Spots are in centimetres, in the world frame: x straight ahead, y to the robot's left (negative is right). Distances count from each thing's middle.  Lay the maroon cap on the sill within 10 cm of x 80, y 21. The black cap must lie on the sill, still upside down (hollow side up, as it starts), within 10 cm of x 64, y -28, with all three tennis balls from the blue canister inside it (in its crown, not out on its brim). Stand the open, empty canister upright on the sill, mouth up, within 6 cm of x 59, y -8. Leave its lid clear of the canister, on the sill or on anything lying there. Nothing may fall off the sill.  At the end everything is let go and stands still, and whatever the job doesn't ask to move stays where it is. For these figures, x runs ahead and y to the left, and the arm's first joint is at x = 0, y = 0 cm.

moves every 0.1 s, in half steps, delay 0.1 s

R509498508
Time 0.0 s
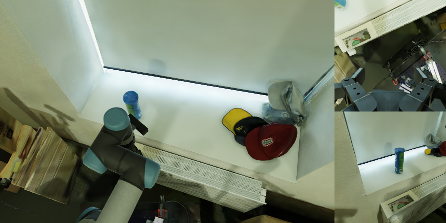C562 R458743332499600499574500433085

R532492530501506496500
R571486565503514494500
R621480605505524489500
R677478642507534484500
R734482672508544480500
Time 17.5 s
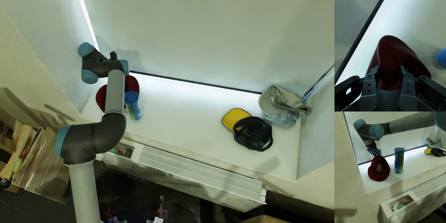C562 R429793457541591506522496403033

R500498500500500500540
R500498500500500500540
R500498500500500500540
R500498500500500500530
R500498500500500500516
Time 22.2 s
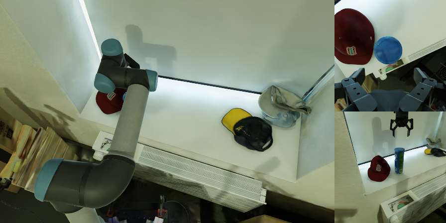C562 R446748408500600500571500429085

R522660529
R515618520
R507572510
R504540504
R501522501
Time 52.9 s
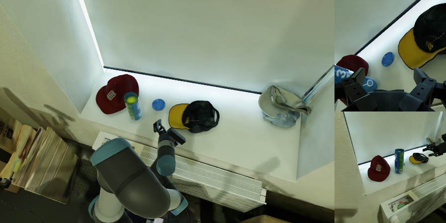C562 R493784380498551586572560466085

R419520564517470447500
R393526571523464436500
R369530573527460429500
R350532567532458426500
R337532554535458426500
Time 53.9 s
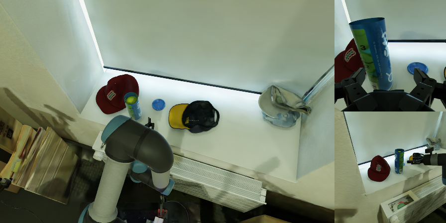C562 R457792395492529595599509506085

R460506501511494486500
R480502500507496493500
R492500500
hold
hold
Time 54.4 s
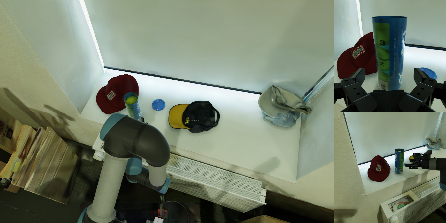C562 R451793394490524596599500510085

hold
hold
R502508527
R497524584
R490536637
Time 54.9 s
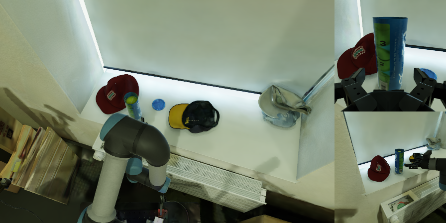C562 R450793395490524597599500511085

R485538652
R485530622
R488518582
R492510545
R496506521
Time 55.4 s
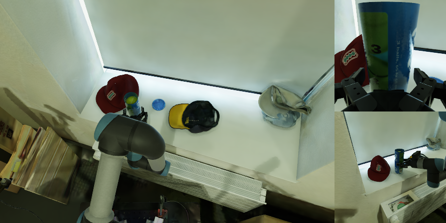C562 R449797413490524597599500511085

R499504510
R500502503
hold
hold
hold
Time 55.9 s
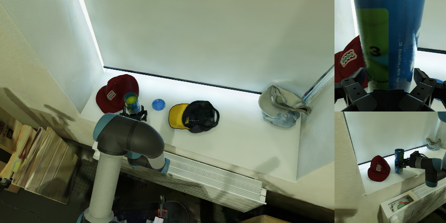C562 R448798415490524597599500511085

hold
hold
R500500500500500500460
R500498500500500500460
R500498500500500500460
hold
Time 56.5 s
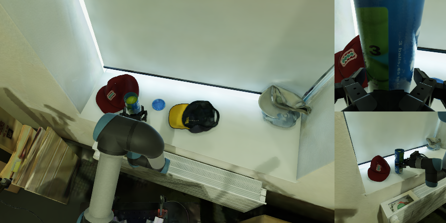C562 R448798415490524596599500510071

R500498500500500500460
R500498500500500500460
R500498500500500500460
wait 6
R506472500497502500490
R513444498494504503490
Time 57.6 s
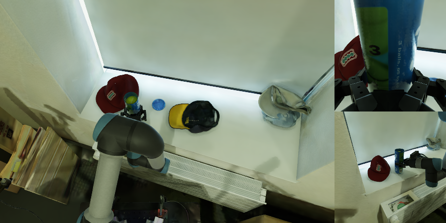C562 R448798415490524596599500510070

R540428496483512509490
R565422493472520515490
R589424488462526519490
R603428485455532524490
R610430481452534524490
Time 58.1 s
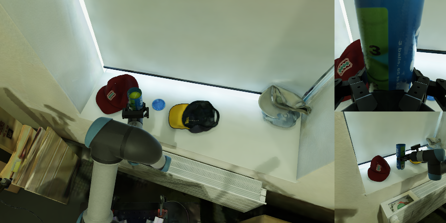C562 R456787415496536593600507502070

R613430481451534525490
R614432479450536526490
R614432479450536526490
R614430479450536526490
R614430479450536526490
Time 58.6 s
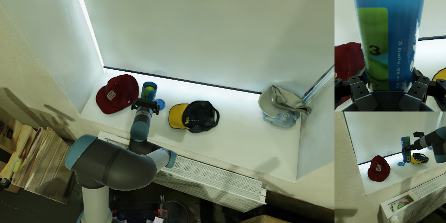C562 R471778412505557582597517483070

R600442482457530522490
R585454484462526519490
R570466487469522515490
R561474489473520513490
R547482492479516510490
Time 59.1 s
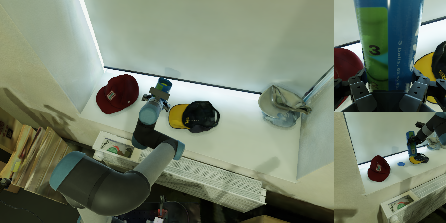C562 R485770410509574567591522464070

R545490493479516510490
R544498495478516512490
R547504495476516513490
R545506496478516512490
R544512495478516512490
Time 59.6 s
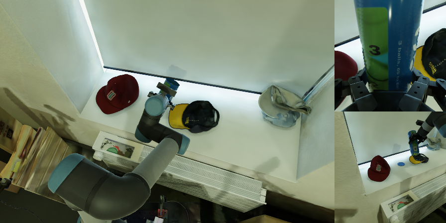C562 R492769409509582557586523454070

R541520495478516512490
R541528495476518513490
R541534495476518513490
R534530496479514510490
R531534497480514509490
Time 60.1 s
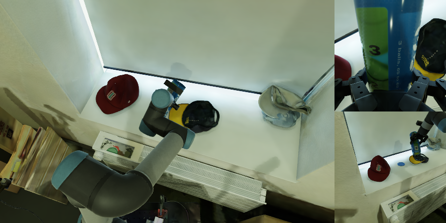C562 R497772408508588546580522444070

R531536497480514509490
R531540497479514510490
R532542495478514512490
R531540497480514512490
R531540497480514512490
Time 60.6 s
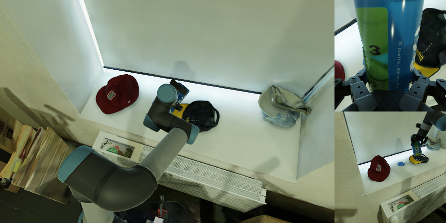C562 R501776407506593536575520437070

R531540497479514510490
R532542495479514510490
R532544495478516512490
R530540495479514510490
R531540497479514510490
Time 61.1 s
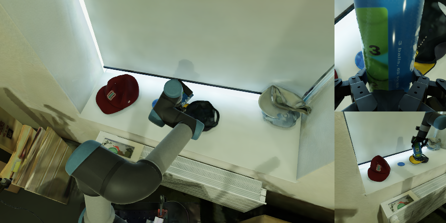C562 R506782406503597525568516429070

R531542497479514510490
R532542495479514510490
R532544495478516512490
R530540495480514512490
R531540497480514512490
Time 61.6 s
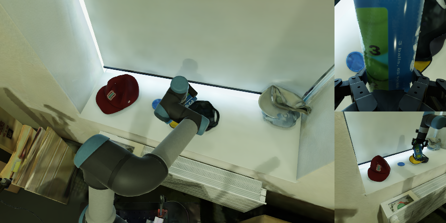C562 R510787405499599515563512423070

R531542497480514512490
R531544497478514512490
R532544495476514513490
R528538497480512512490
R528538497479512513490
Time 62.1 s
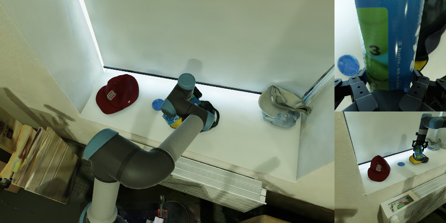C562 R514792405494600505557508418070

R527540498479512516490
R528542497476512519490
R524540498479510519490
R524540498476508525490
R524542501475508529490
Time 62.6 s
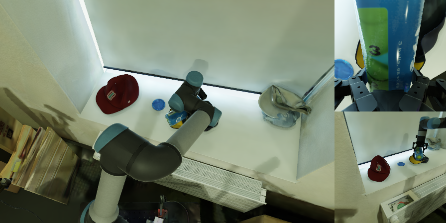C562 R517797404486599495551503414070

R521538501477506530490
R520538505474504536490
R520538505473502543490
R513524504471502547490
R510510501471500550490
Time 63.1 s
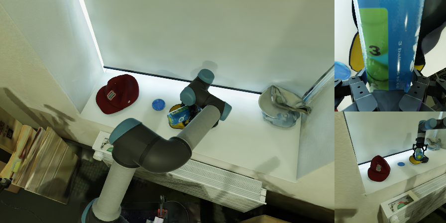C562 R520802405470594483549500413070

R496502493478500540490
R483496486484500529490
R474496481490500519490
R473496482495500511490
R470498479496500507490
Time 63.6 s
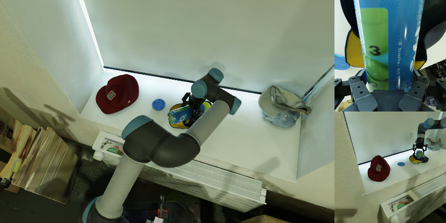C562 R519802404453584473549500413070

R466496478
R461494477
R460494478
R459494477
R459494477
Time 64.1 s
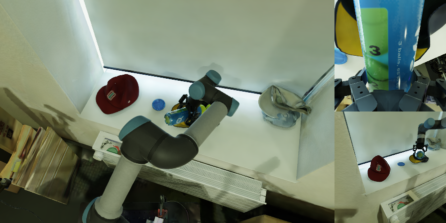C562 R514801400451583472549500413070

R457494475
R459492477
R456492477
R456492477
R456492477
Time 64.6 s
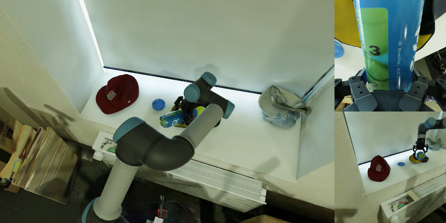C562 R508800397451583472549500413070

R457494478
R459490477
R461490480
R463488481
R466488484
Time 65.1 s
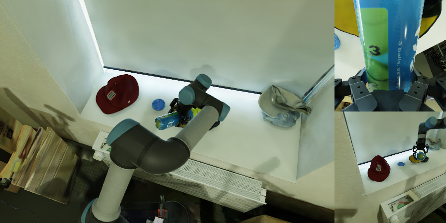C562 R502799393451583472549500413070

R469488484
R471488486
R476490488
R464474482503500497490
R454458475
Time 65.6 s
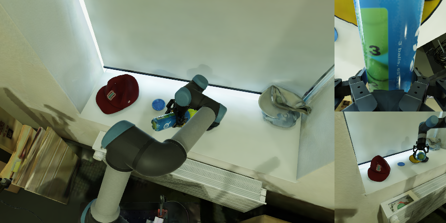C562 R498797391451583472549500413070

R459462480
R470470485
R480482492
R490492496
R493496499
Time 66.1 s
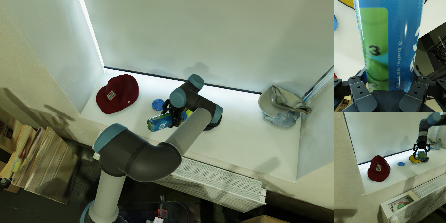C562 R493792388452584473549500413070

R496500499
hold
hold
hold
hold
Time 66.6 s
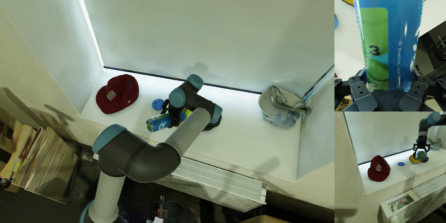C562 R492792388452584473549500413070

hold
R497500503504500496490
R496502504507500493490
R489502509515496481490
R482504510525494471490
R475504515533492463490
R472504518539490457490
R471504519542490454490
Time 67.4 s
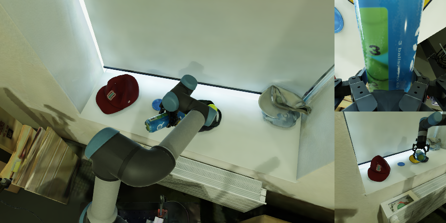C562 R490792389462590481551503414070

R468504519543490452490
R468504519544490451490
R468504519544490451490
R468502519546490450490
R466502520546490450490
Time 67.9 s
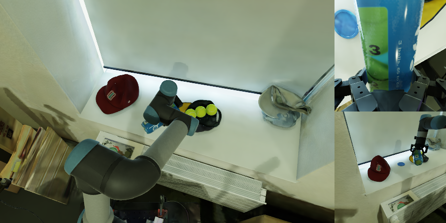C562 R485793392486599501557508418070

R466500520546490450490
R468500519544490451490
R475500515533492463490
R476500513532492464490
R478500512529494467490
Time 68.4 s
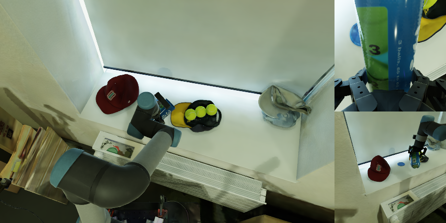C562 R481794395510597523564511424070

R480500512528494468490
R480500512529494467490
R482504510529494467490
R483506509528494468490
R486508509530492465490
